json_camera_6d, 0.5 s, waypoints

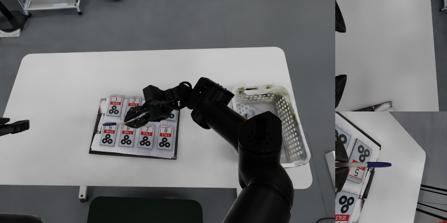R -144 38 850, -82 37 44, -24 -92 32, 8. L -482 31 764, 12 -18 98, 99 8 -11, 64. Camera 858, -7 -41 -91
{"right": {"position": [-0.144, 0.038, 0.850], "rotation": [-0.517, -0.159, -0.841, -0.241, -0.916, 0.322], "gripper": 0.008}, "left": {"position": [-0.482, 0.031, 0.764], "rotation": [0.055, -0.981, -0.188, 0.991, 0.076, -0.111], "gripper": 0.064}}

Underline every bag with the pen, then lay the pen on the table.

{"right": {"position": [0.034, 0.090, 0.829], "rotation": [-0.571, 0.274, -0.774, -0.692, -0.668, 0.274], "gripper": 0.000}, "left": {"position": [-0.482, 0.031, 0.764], "rotation": [0.054, -0.981, -0.188, 0.991, 0.076, -0.111], "gripper": 0.063}}
